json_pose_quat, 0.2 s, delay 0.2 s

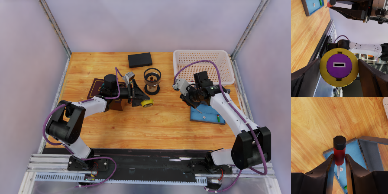R 297 -202 136, 37 37 -85, 86 -48 17, 18. L 278 19 187, 11 -98 -15, -11 -17 98, 65. Camera -167 0 976, 50 3 -86, 2 -100 -2
{"right": {"position": [0.297, -0.202, 0.136], "rotation": [0.061, -0.818, -0.507, -0.264], "gripper": 0.018}, "left": {"position": [0.278, 0.019, 0.187], "rotation": [0.646, 0.760, -0.005, 0.078], "gripper": 0.065}}

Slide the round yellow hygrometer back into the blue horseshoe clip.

{"right": {"position": [0.311, -0.255, 0.117], "rotation": [0.031, -0.792, -0.594, -0.140], "gripper": 0.000}, "left": {"position": [0.307, 0.013, 0.250], "rotation": [0.696, 0.717, 0.027, 0.026], "gripper": 0.025}}
